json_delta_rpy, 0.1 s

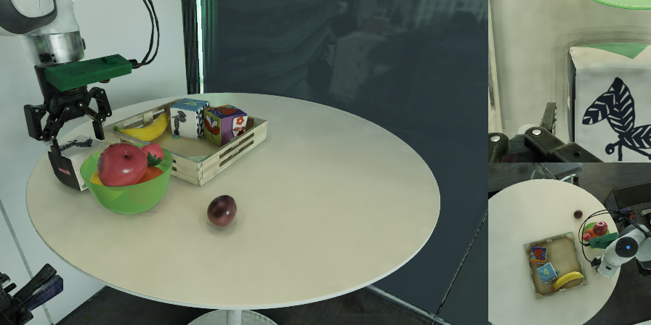R 435 161 70, 1 0 -100, -100 -3 -1, 88. Camera 147 -429 368, 72 49 -49, 57 -82 3

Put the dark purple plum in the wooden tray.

{"arm": {"position": {"x": 3.2, "y": -15.9, "z": 15.2}, "rotation": {"roll": 0.1, "pitch": -0.1, "yaw": -1.3}, "grip": 0.82}}
